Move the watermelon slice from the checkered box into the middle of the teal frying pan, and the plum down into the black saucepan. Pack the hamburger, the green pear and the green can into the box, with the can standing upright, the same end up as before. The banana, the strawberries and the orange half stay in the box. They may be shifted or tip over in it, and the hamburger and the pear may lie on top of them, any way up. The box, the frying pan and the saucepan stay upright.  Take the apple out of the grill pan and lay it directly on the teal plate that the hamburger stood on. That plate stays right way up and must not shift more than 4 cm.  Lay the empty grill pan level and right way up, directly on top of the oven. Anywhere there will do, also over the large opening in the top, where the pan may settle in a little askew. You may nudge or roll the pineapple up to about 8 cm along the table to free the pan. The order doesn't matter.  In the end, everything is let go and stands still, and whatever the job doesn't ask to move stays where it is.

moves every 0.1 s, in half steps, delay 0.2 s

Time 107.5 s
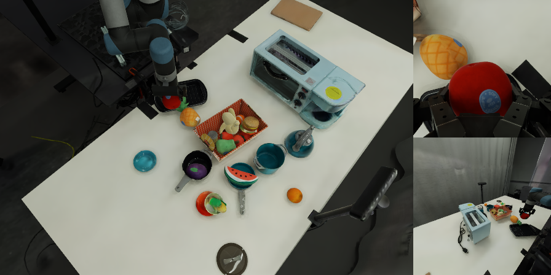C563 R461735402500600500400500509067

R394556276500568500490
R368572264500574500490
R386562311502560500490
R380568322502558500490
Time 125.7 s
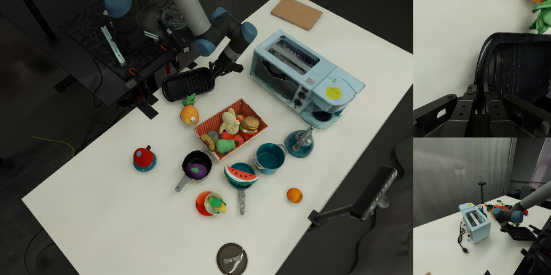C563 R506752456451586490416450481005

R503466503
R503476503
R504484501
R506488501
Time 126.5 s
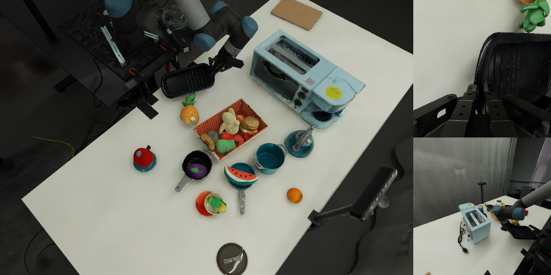C563 R506747457451586490416450481005

R502496498
hold
hold
hold
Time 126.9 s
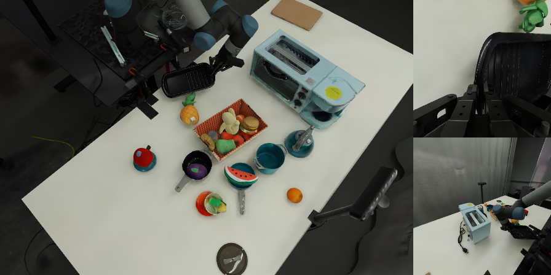C563 R507746457451587490415450481005

hold
R507492504500496502495
R531466515499486504495
R566426535496472507495
R599378561495456511495
R624334589493442513495
R631300611493434515495
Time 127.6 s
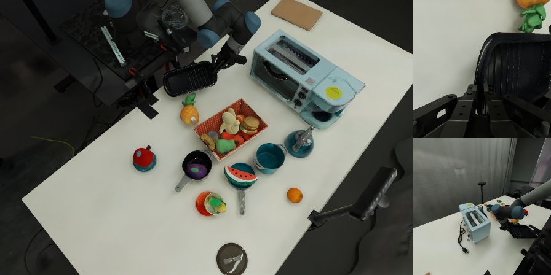C563 R512741459451586486418449476005

R600338594494448511495
R588334601494448511495
R571346597494454511495
R555370584494462509495
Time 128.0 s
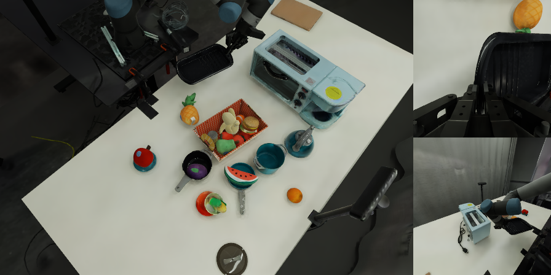C563 R526720471451583471429444458005

R538406562496472507495
R522440538497482503495
R512468521498490502495
R506484510
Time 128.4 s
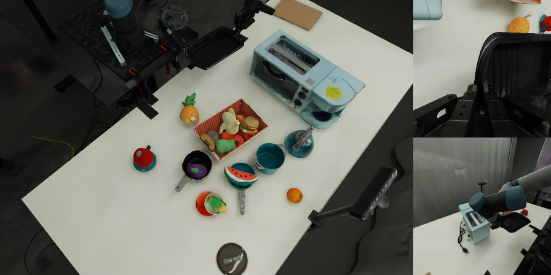C563 R532706480453580463438440450005

R502492502
R500496500
hold
hold
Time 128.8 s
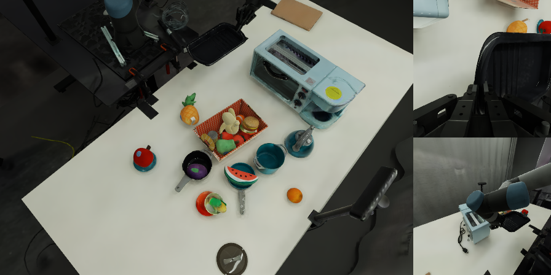C563 R533704482454580461439440449005

hold
R508500500
R533496497502496500495
R570490497502490500495
R613486496502482500495
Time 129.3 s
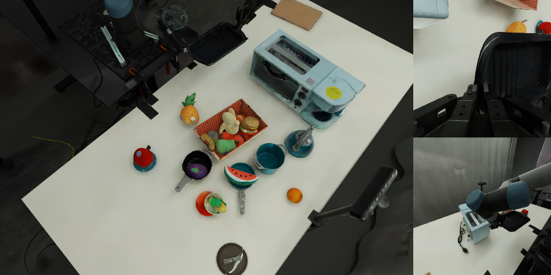C563 R534703481455580461439440448005

R654482497502474500495
R687480498502468500495
R710482503502462500495
R723484510502458500495
